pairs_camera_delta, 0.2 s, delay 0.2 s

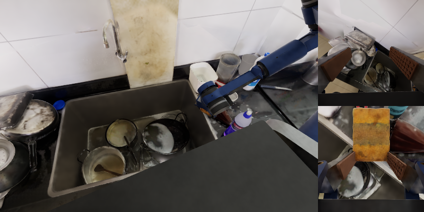R 259 28 831, 28 27 92, 76 52 -39, 60. L -618 80 253, -28 -25 93, 70 -71 1, 75. Base. Head -21 55. Camera 730, -1 -58 -81

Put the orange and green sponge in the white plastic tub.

R: position x=-2 y=-11 z=-18 rotation rx=+0.0 ry=+0.0 rz=+0.1 grip=-7 | base forward=+0 left=+0 turn_left=+0.0 | head pan=+0.2 tilt=+0.0
